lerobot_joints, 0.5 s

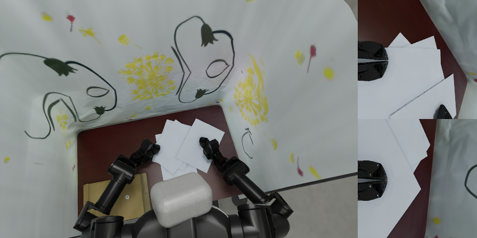R joints -4 -38 36 -97 -39 14 -13, 491 -166 18, 79 29 -54, 34 -94 0, 0. L joints -7 34 -28 -104 18 41 -18, 462 111 17, 51 -51 -69, -71 -70 0, 0. Camera 70 -3 1301, 41 -2 -91, -8 -100 -1
{"right_j1.pos": -3.5, "right_j2.pos": -38.2, "right_j3.pos": 36.5, "right_j4.pos": -97.1, "right_j5.pos": -38.5, "right_j6.pos": 13.8, "right_j7.pos": -13.0, "right_grip.pos": 0, "left_j1.pos": -6.8, "left_j2.pos": 33.7, "left_j3.pos": -28.3, "left_j4.pos": -103.5, "left_j5.pos": 18.0, "left_j6.pos": 41.3, "left_j7.pos": -18.0, "left_grip.pos": 0}

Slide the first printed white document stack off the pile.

{"right_j1.pos": -1.5, "right_j2.pos": -36.5, "right_j3.pos": 35.3, "right_j4.pos": -100.0, "right_j5.pos": -40.3, "right_j6.pos": 15.1, "right_j7.pos": -21.0, "right_grip.pos": 0, "left_j1.pos": -6.8, "left_j2.pos": 33.5, "left_j3.pos": -28.4, "left_j4.pos": -102.9, "left_j5.pos": 17.8, "left_j6.pos": 40.7, "left_j7.pos": -18.0, "left_grip.pos": 0}
